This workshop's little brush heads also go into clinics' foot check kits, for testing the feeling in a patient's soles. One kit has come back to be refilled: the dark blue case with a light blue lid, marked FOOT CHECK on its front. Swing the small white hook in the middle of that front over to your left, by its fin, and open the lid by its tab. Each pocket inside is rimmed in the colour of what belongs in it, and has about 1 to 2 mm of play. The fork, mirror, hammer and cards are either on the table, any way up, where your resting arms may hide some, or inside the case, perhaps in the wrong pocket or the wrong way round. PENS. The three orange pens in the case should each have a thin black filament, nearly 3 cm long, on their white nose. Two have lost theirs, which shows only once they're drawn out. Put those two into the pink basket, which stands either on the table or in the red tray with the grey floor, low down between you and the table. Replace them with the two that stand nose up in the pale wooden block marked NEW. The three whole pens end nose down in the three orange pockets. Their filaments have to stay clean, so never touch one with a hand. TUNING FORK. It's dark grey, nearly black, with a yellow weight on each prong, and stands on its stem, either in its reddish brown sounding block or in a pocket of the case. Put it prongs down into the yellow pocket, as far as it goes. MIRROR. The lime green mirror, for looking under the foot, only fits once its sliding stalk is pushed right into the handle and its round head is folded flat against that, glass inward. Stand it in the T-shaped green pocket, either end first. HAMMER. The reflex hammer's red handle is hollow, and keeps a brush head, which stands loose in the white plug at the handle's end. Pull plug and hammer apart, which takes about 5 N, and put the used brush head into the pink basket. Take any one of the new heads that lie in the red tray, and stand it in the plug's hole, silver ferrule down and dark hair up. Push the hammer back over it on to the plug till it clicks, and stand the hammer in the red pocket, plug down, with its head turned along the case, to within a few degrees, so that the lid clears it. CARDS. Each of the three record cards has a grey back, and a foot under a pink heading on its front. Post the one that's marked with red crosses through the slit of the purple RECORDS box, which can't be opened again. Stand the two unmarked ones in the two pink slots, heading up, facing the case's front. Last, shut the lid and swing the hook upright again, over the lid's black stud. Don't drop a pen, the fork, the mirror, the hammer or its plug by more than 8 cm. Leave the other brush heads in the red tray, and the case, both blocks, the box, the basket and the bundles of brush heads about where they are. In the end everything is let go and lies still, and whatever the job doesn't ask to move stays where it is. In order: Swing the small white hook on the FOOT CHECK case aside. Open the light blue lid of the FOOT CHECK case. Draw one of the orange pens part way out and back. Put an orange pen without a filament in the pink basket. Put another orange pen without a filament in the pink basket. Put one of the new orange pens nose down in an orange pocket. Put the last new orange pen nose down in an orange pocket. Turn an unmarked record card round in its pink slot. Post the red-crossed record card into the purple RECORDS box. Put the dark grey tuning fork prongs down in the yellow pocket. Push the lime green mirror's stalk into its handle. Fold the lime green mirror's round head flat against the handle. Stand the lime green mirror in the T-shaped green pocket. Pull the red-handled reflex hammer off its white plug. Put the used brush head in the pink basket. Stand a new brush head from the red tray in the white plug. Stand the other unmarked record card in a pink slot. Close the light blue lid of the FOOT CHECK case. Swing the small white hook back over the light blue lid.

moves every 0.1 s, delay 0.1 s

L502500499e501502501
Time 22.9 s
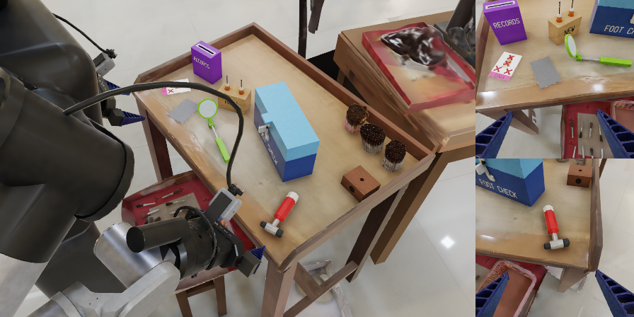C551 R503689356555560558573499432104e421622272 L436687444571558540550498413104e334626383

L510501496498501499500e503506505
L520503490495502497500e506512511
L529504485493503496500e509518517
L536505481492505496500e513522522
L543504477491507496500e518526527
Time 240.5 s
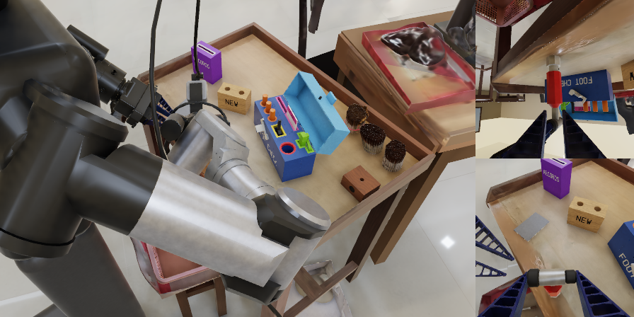C551 R478684426494558581600500508056e512622315 L463690428578559481525499597021e344627441

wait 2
R500503500
R500506499
R500507498
R501507497
R501508496
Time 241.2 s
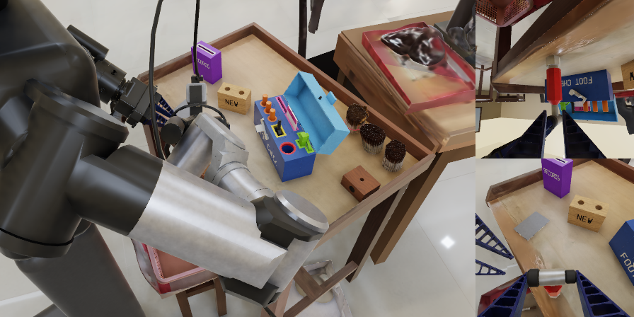C551 R478685427493557582600500508056e511622314 L463690428578559481525499597021e344627441

R502510495
R502510495
R502509495
R501504498
R501504498
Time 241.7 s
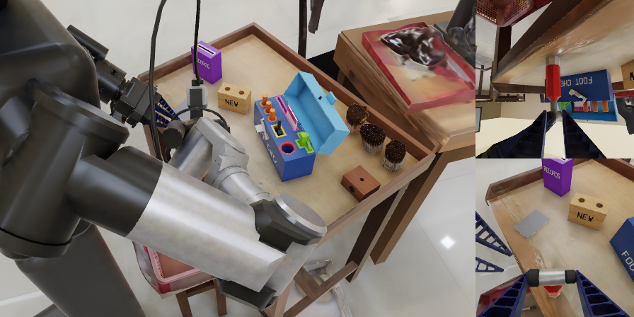C551 R478687426493557582600500508056e511623314 L463690428578559481525499597021e345627442

R501504497
R501504497
R501504497
R501504497
R501504497
R501504497
R501504497
R501504497
R501504497
R501500500 L500502504506504502500
R501495502 L500503508512507504500
R501488504 L501504515520513505540
R501482505 L501506518524519507540
R509467503498508501490 L501506520526522508535
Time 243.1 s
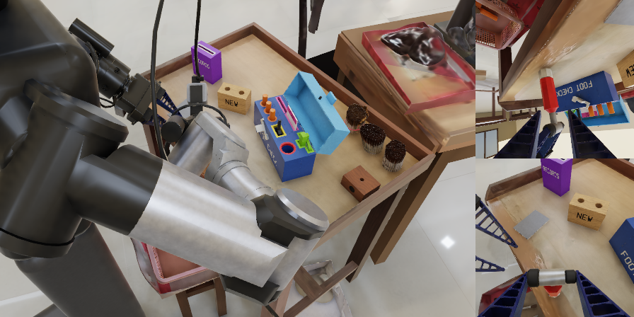C551 R478684426493558581600501508056e512621317 L462693434569570484543478587054e349625447

R517454500494516502490 L501507520525523508516
R522452497493525503490 L500508520523524509506
R527458494492531503490 L500508522523524510500
R528468494493534503490 L501508522522525511500
R531472498495535501490 L500508522520526511500
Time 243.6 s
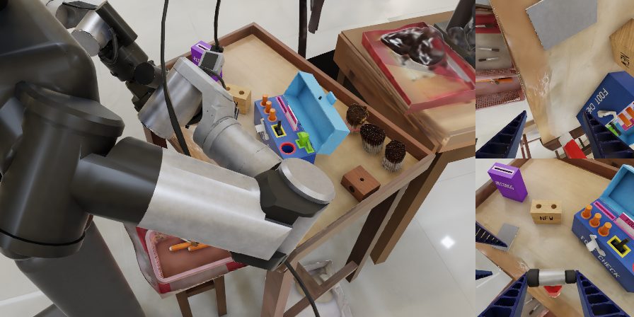C551 R491666423527571565591504458056e513617329 L462697444549586491580459544069e363619460

R531480496497536500490 L500508523518527511500
R533483496498536499490 L500508523517527512500
R533488495499536497490e502457547 L501508522516528512500
R534488495501537495490e510424551 L501508521514529513500
R552487491501529492490e512438526 L500508522512529514500
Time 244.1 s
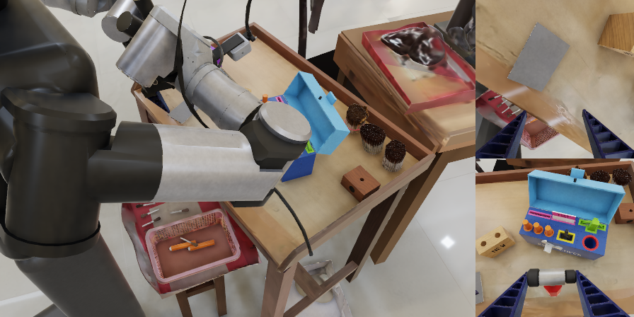C551 R505661419559573533546502411056e510612347 L461701455526597499595474485069e380615467

R564488490501520492490 L501507522511529514500
R560500488500510496490 L500507520509525512500
R551508490 L500506517506522511500
R533514491e510489483 L499505512504515509500
R516516495e504491494 L501503508503509506500
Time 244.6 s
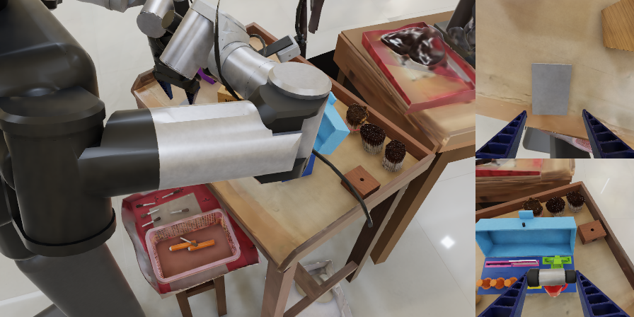C551 R531662415569569522530500405056e516598347 L461704464506600505582498443069e395613467

R506507500 L499502504501504503500
R504500499
R502497501
R501497501
R501498501
R501498501
R501498501
hold
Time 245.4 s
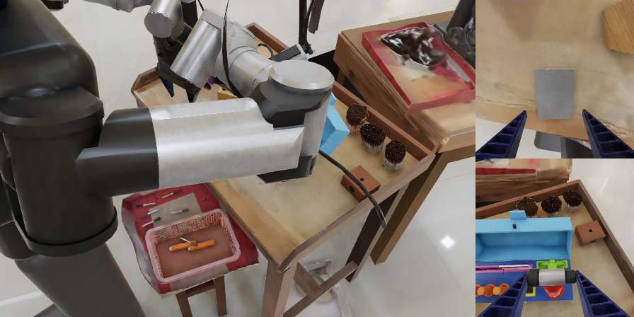C551 R533664415569569522531500405056e517596346 L460704464504600505580500440069e398613467

hold
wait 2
R500500499500502500490
R501499497500504499490
R501501498
R501502500
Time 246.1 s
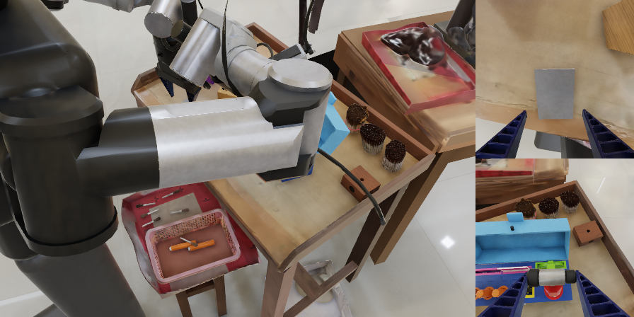C551 R533664414571568520528500404056e516596347 L460704465504600506580500440069e398613467

R500502500e500492503
R499502500e500492503
hold
hold
hold
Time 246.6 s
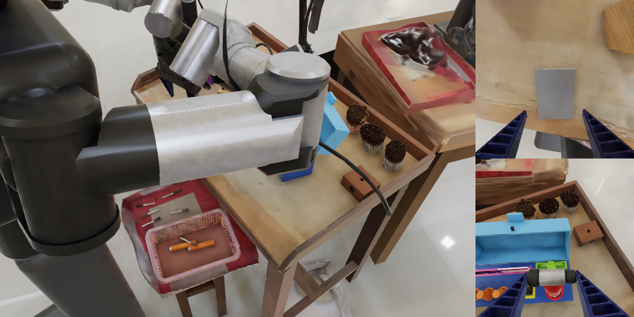C551 R533664414571568520527500404056e516594348 L460704465504600506580500440069e398613467

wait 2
R500503498
R500505498
R500505498
R500505499e500494502
R500505500e500492503
R502502501
R501504501
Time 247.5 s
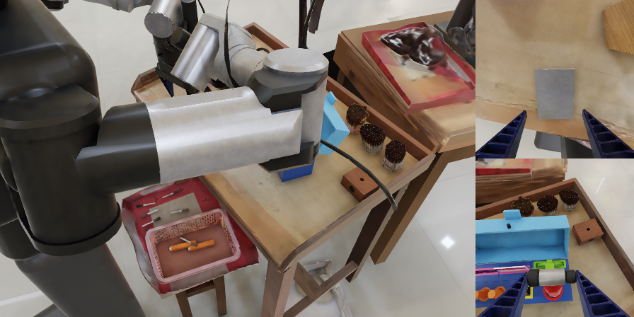C551 R534666414571568520527499404056e516594348 L460704465504600506580500440069e398613467

R500505501
R500504500
R500503499
hold
hold
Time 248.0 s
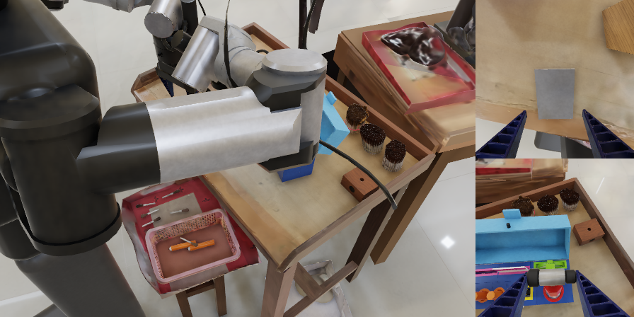C551 R534668414571568520527500404056e516594349 L460704465504600506580500440069e398613467

hold
hold
R495502498501500495490
R490503497503500489490
R489509496502499491490
R492514496501499495490
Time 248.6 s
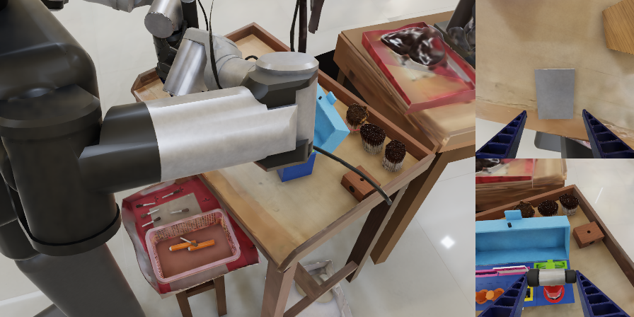C551 R531669413577559522527500404056e514597352 L460704465504600506580500440069e398613467

R496517497e494504508
R498520498e495502508
R499518499
R500518499
R500519499
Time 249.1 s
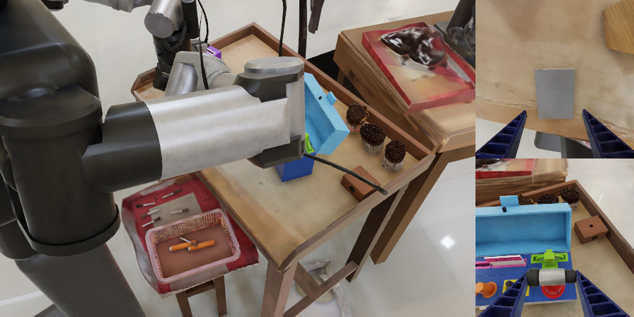C551 R530678413578558523528500404056e511601354 L460704465504600506580500440069e398613467

R500519499
R501514499
R501510500
R501505500500500500514
R500502500500500500512
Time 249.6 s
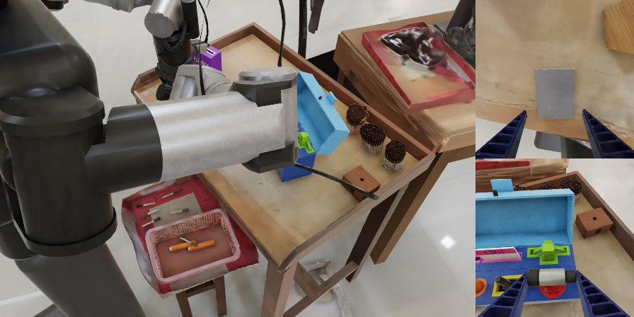C551 R530685413578558523528500404056e510605355 L460704465504600506580500440069e398613467

R500500500500500500511
hold
hold
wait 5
R493492498 L500510499
R485485496 L499521499
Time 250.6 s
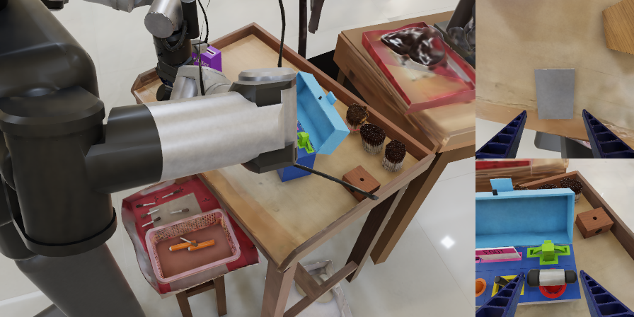C551 R529684412578558522527499404067e510605355 L461705465504600506580500440069e398614466

R484481498 L498524499
R486483499 L500520501
R493490501 L502512501
R498496502 L501508501
R500498502e499493506 L500504501501500500460
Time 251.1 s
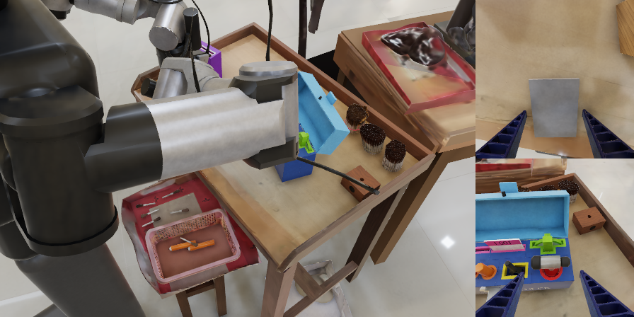C551 R524679411578558522527500404067e510603356 L461714465504600506580500440069e400618464

R500498502e499493506 L500502499501500500460
R500497502 L499502498500501500460
R500498501 L499502498500501500460
L499502498499500500460
L498502498499500500460
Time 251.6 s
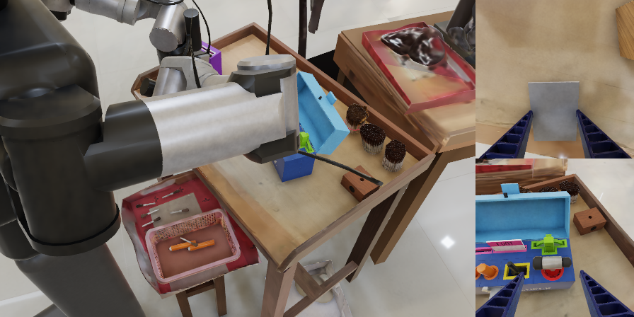C551 R524678411578558523528500404067e510601356 L461714465504600506580501440055e400618464

L498502498
L499502498
L499502498
L498502498
L498502498
L499502498
L499502498
L498502498
L498502498
L499502498
L499502498
L498502498
L498502498
R494496501502500507500 L500497499
R487493502504499515500 L501492500
R475496507509497524460 L506478498498499497490
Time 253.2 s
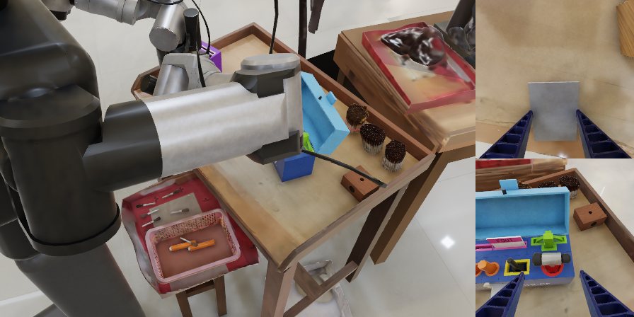C551 R521677411572565524528505404067e513599352 L461713465504600506580500440055e399617465

R465503509512496531460 L511466494497497495490
R460504509514497532470 L519455485492494489490
R460501510516498531489 L526448477487493484490
R460494510518497531500 L528446477486492483490
R463487510520497530500 L530446476485491483490
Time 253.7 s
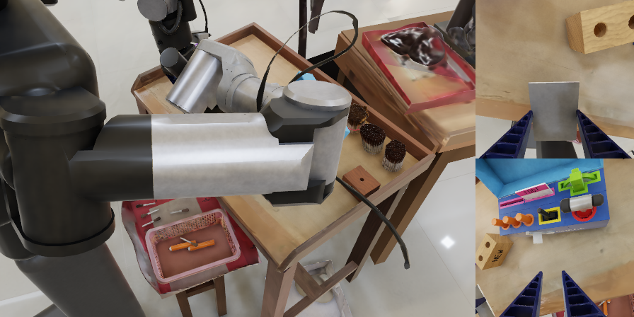C551 R502677416525584548520544413024e521596330 L471690457524597490584475451055e392611469

R466478509522497528500 L530446477484492484490
R469474507523498527500 L529446478484492485490
R476477502522498523500 L527451480485493486490
R483481498520497519500 L524456482486494488490
R490495496514498513500 L516469488490495492490
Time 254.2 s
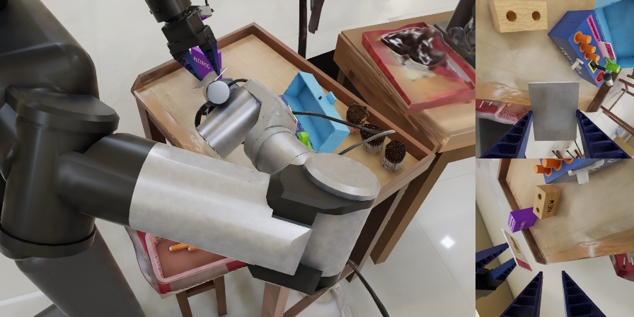C551 R486664420486560579496579439024e521598308 L485664446550581470578443475055e386608470

R496507496510500508500e491517483 L511478492493497494490
R499508497505500504500 L505490495497499497490
R501505498 L502496499
R502501500
hold
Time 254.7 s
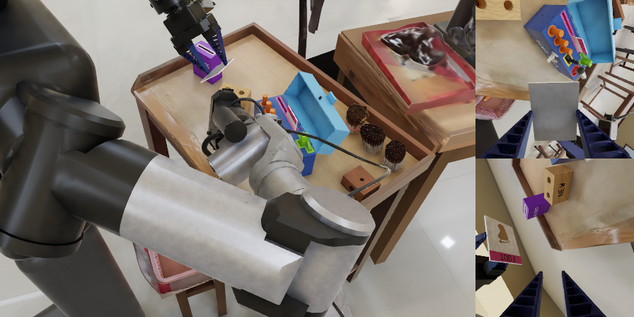C551 R485666419481552583490583446024e518603300 L488659444554577467576438480055e386609470

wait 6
R503501496503500492495 L499505494504507499490
R507502493505500484495 L498509487508514498490
R507502489507500480500 L496515476511524498490
R508500488508500477500 L495518471514530497490
R505501490506500483500 L495519470514532496490
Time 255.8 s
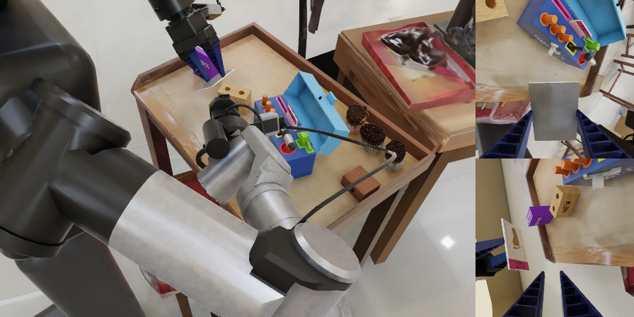C551 R490667415496547588518587454020e513609293 L487664436547581464561441447055e390610469

R503500493504500489500 L494519470514532496490
R502500497502501494500 L495518473512529496490
L495516474510528496490
R498498501 L496512481506520497490
L498509487504513499490
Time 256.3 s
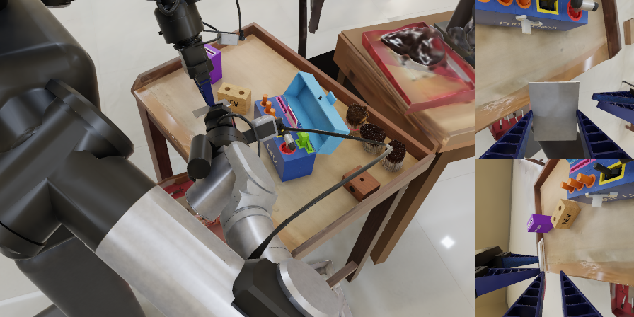C551 R491667413502544590526586457020e508614288 L484672423534585460521452415055e399613467

L499505495502506500490
L500501498
hold
hold
R501503508
R501506517500499500500
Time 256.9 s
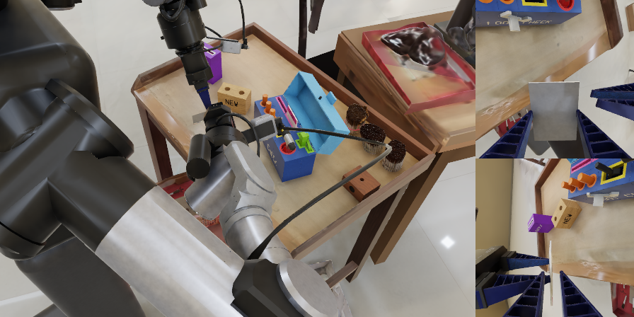C551 R490667414501544590526587457020e508615289 L484673422532586460516453413055e401613466

R502508519
R502508516
R501505508500500500480
R501502502499500500480
R501501500499500500492
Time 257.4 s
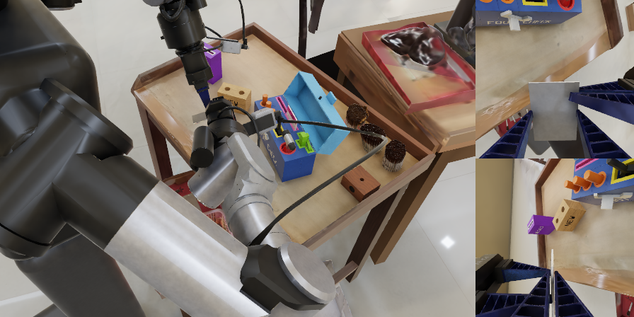C551 R491670421501544590526587457002e509618295 L484673422532586460516453413055e401613466

hold
hold
hold
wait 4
L500500499500501500514
L500500499500501500514
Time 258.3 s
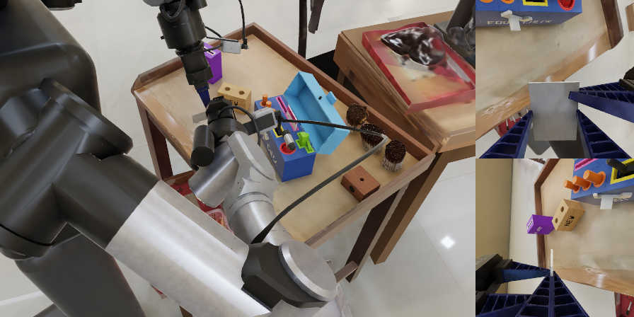C551 R491670421501544590526587457002e509618295 L484673422532586460516453413055e401613466

L500500499500500500512
hold
hold
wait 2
L495489506
L491477511
